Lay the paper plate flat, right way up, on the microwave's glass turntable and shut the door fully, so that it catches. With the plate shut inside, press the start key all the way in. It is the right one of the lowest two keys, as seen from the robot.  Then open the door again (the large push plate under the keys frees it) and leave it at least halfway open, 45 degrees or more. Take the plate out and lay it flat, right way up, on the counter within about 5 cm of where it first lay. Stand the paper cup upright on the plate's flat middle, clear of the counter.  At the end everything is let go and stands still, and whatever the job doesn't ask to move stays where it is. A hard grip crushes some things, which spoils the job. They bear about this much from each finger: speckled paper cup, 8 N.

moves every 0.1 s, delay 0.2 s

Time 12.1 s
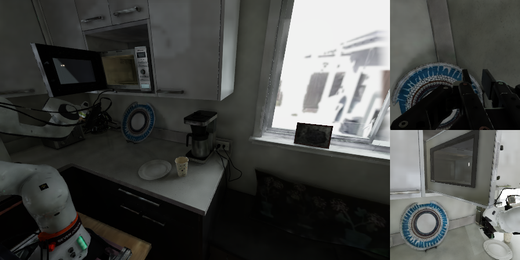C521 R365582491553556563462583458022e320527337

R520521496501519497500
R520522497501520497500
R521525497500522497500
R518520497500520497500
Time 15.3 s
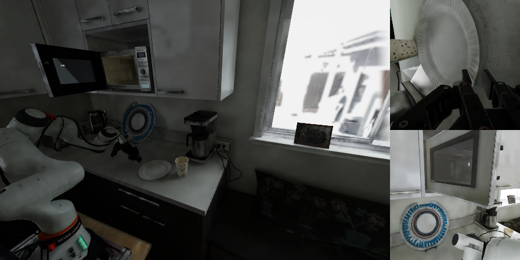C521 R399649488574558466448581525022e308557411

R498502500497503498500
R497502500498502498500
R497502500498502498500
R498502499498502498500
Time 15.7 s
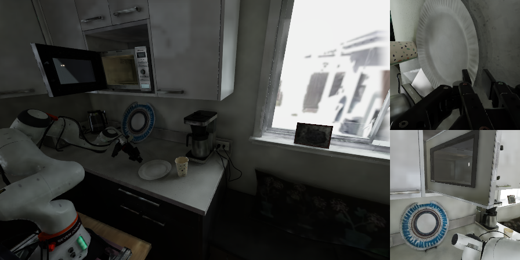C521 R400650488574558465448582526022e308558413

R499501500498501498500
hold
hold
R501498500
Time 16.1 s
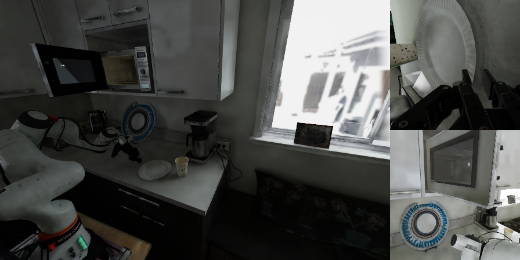C521 R399650488574556463450583526022e307560413

R501497500
R501497500
R501497500
R500498499
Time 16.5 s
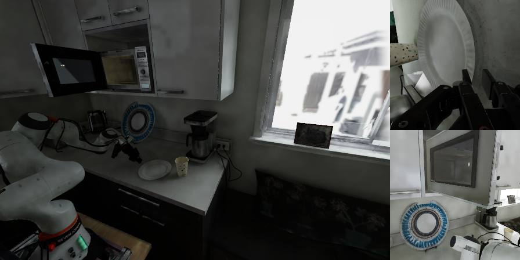C521 R399651488575555463451583525022e306562413

hold
hold
hold
hold
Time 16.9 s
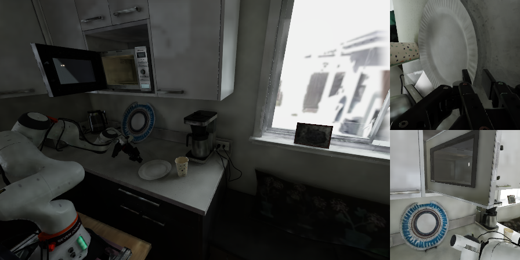C521 R399650488575555463451583525022e307562413

hold
hold
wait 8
R501501500
R502502500
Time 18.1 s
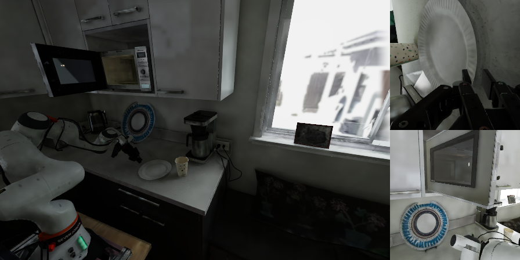C521 R399650488574556463450583525022e307561413

R504504499
R506506498
R505506499
R506508500
R507509501
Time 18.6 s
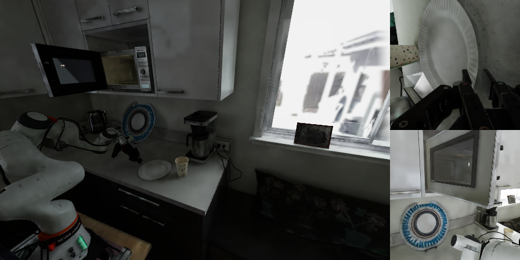C521 R400650487574555462450583525022e307561413

R507510502
R508512502
R508513502
R508512503
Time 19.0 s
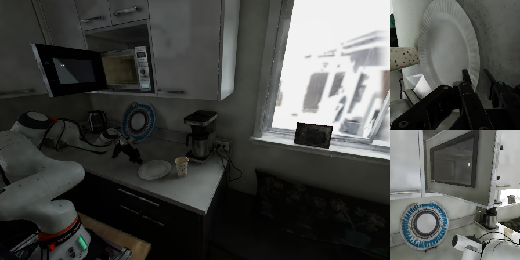C521 R401651485574555461450583525022e307561413

R508512504
R508512505
R508514506
R508514506
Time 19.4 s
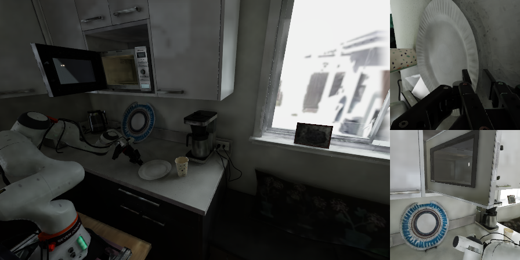C521 R402653484573556461450583525022e306561413

R509515506
R510515506
R510515506
R510515506
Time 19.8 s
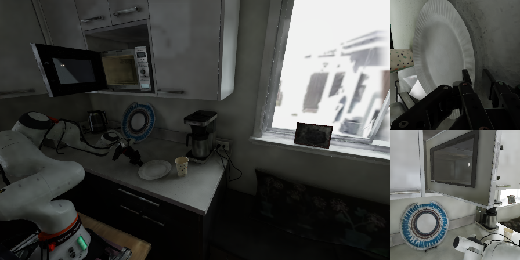C521 R402655484573557461449582525022e307562413

R500500500500500500500
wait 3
R508500499500499499500
R516500498501499498500
R523500498
R528501499501498498500
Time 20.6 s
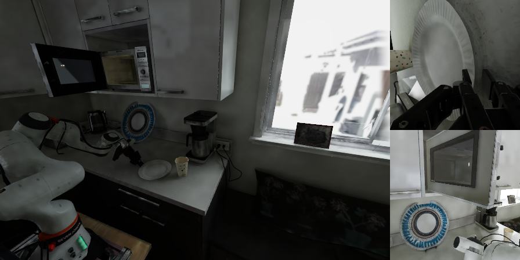C521 R402655483573557461449582525022e307562414

R523501502
R518502504
R513501506500498497478
R510500507499498495478
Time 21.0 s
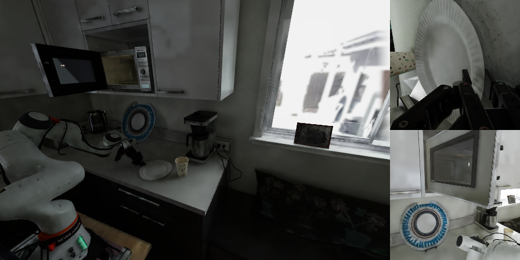C521 R407655481573557461449582525022e307562414

R509500507498498494481
R509499507498498492491
R508495507496498489494
R507492507495498487494
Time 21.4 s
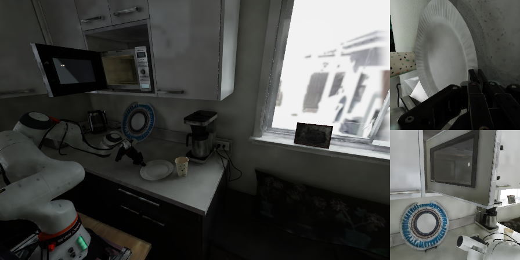C521 R408655481573556461450583525006e307562414

R505483508493498484495
R504477509493498481495
R502471510494498481495
R501469511495499482496
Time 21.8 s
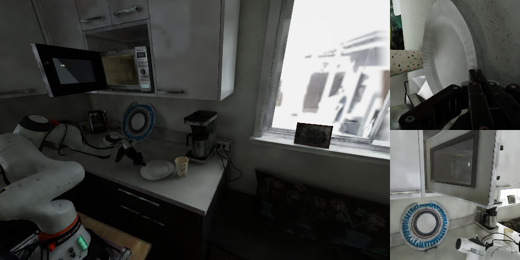C521 R409653480577549459455587520004e305566414

R502477510497499486500
R504484509498499489500
R506490508499499492500
R507492507499499493498
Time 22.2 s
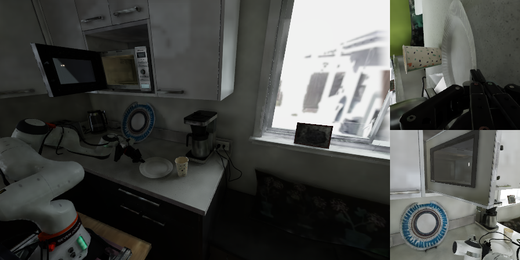C521 R407647481582538457465592515001e302571413

R507492507500500493498
R506493507500500493498
R505495506500500494498
R504498505500500496498
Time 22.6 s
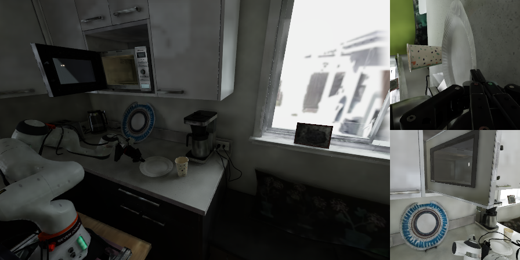C521 R408646482583536457467593515001e302572413

R504500503
R503500501
hold
hold
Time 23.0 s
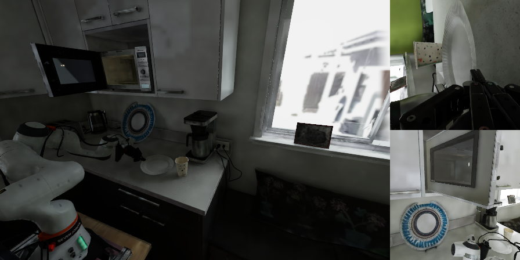C521 R409645483585532457472595514001e301575414

hold
R498500499
R498500499
R498500499
R498500499
R498500499
R498501499
R498501499
R499501499
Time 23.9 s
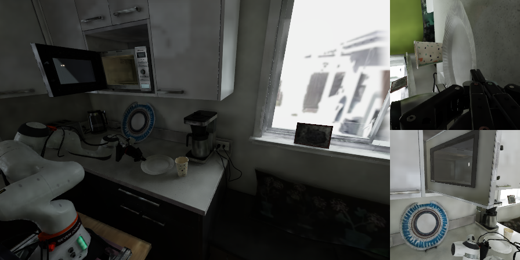C521 R409645483585531457472595514001e302575414

hold
hold
R500501498
R500501498
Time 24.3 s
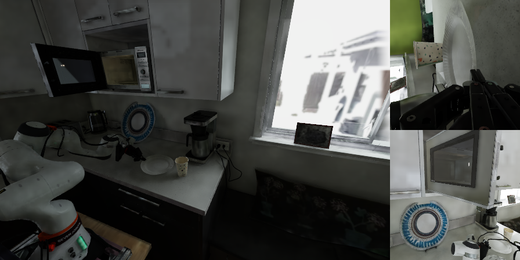C521 R409644484584532457471595515001e302574414

R500501498
R498495502499497500498
R496488505499495500498
R490470514500490500498
R485454522500485500498
R482440528500480501498
R479435530499477502498
R479434527499476502498
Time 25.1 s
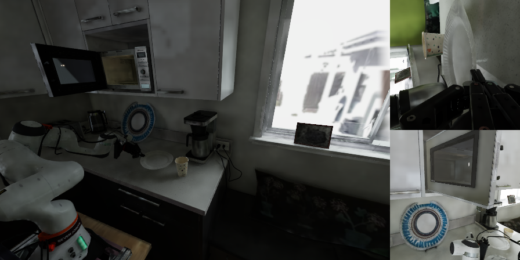C521 R406636488588530464472595512001e300571410

R479436524498476502498
R479439517498477502498
R478440511498476501498
R476442503498476501498
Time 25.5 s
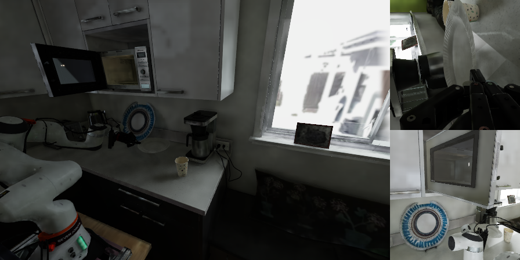C521 R399615497594530485471595506001e295563399

R473444496498476501498
R470446486498475501498
R468447479498475502498
R467449470498475502498
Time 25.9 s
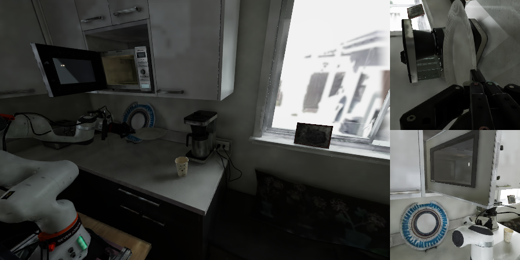C521 R392595499595529506471596500001e293554383

R465451464498475501498
R465452461498474501498
R464452460498474500498
R464449459499474500498
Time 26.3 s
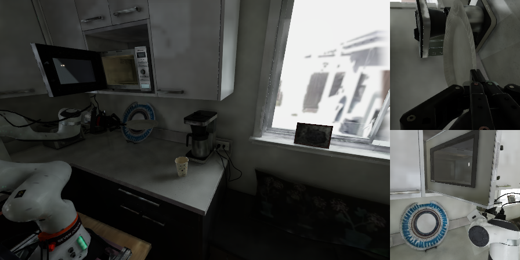C521 R381578491591530527471595492001e295547358

R464446458500474499498
R464442460501474498498
R465440461501474497498
R467438467502475497498
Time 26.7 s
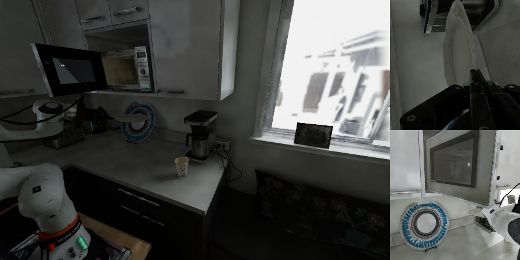C521 R370564480581534547471594483001e304544332

R469436472502475497498
R472433481502475498498
R474431488502475498498
R476428497501476498498
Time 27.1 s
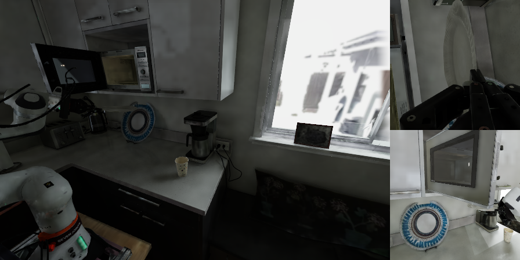C521 R360546471568533565476594477001e317545313

R476424504501476498498
R477425513501476499498
R478427520500476500498
R483437531499478501498
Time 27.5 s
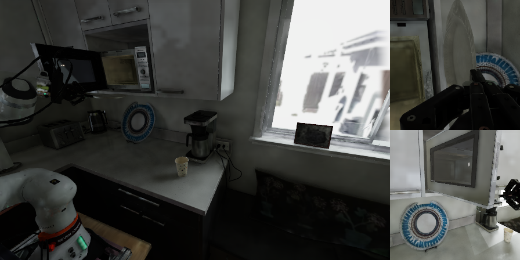C521 R354525468553531579483595474001e329543306

R487445539499480501498
R493458548499484501498
R498469552500487501498
R499477547500490501498
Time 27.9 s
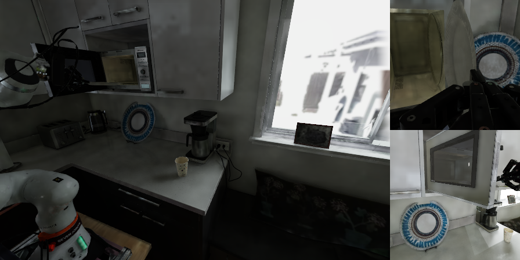C521 R351508474539531587488595471001e339534310

R503483547501492501498
R506485546501494500498
R510486548502495500498
R509486537503496499498
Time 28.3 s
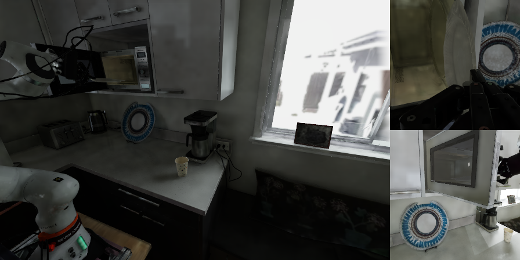C521 R353505488532533589489594469001e344524322

R510486538503497499498
R511485539503497498498
R512485544503497498498
R508485536503497498498
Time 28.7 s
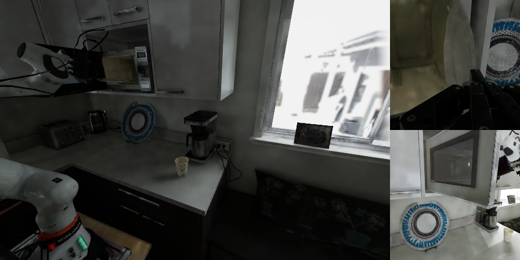C521 R356505499530534589488594468001e345519332

R508486539503497498498
R508486541503497498498
R509486546503497498498
R506486537503497499498
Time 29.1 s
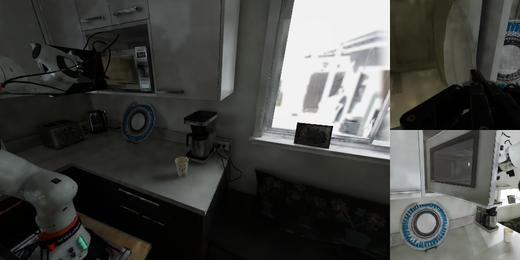C521 R361505510530534589489594468001e347515342

R507486540503497499498
R508485542504497499498
R509485547504497499498
R507486538504497499498
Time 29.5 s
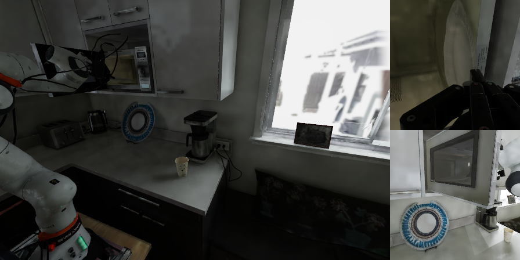C521 R364506521529534589489594467001e350513352

R507486541504497500498
R507486543504497500498
R508485546504497500498
R505486536504498500498
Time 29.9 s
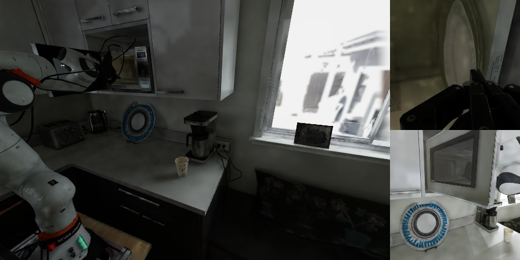C521 R369506532529534589490594467001e353512363

R504488534503498501498
R503489531503498501498
R502490528502498501498
R501490523
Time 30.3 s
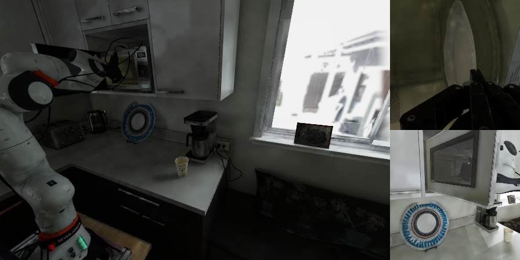C521 R372507542528534590491594467001e358513373

R500493518
R499495514500499501498
R498497511
R497498509
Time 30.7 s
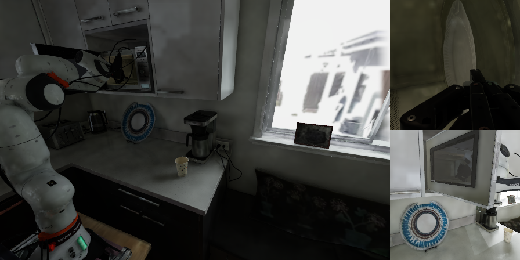C521 R374507549527534590491594467001e361514379

R497498508
R497500507499499500498
R497502507
R497503506498500500498
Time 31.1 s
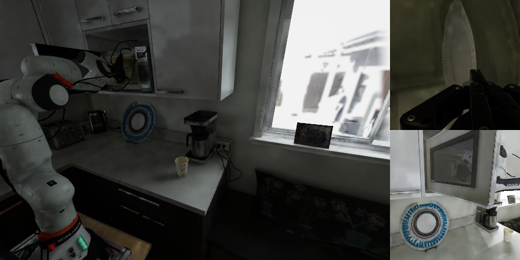C521 R374508551527535590490594467001e362514382

R496502505
R496502504
R496502503
R496502502
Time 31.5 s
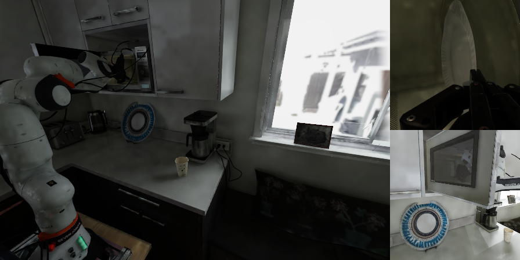C521 R375508552527535590490594466001e363515383

R496502502
R496502501
R496502501
R496503501
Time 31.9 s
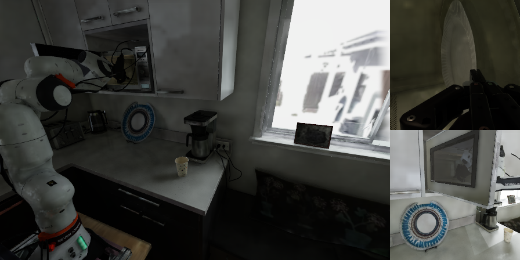C521 R375508553527536589489593466001e363515384

R497502501
R497501501
hold
hold
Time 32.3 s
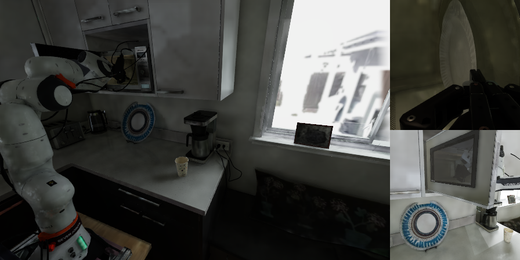C521 R374509553527536589489593465002e363515384

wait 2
R499501500499499501520
R500501500497499501520
R500503500494499502519
R501499500493500503509
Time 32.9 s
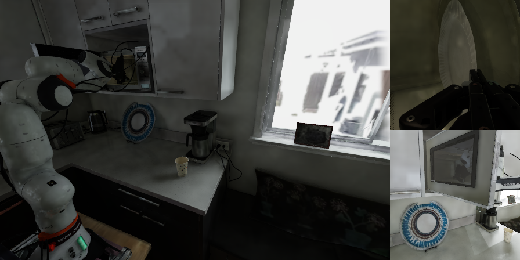C521 R374510553527537589490593464008e363515384

R502497499491500504500
R502500499489500504500
R499497491491500504500
R497494482494500503500
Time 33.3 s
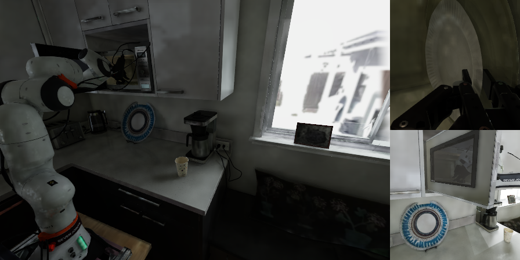C521 R373512553526546585488589455021e363515386

R492490470497499502500
R489486459
R491484457
R491483449503501500500
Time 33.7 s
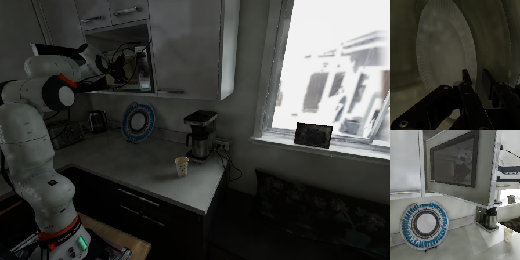C521 R371512550523553582486585449021e362515385

R492483445504501499500
R493483441505500499500
R498485452505501499500
R499485453506501499500
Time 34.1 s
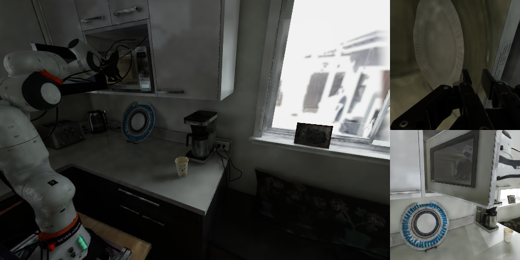C521 R365509540521554582487584448021e358513376

R499486456506501499500
R499486458506500500500
R500486461506500500500
R501486465506500500500
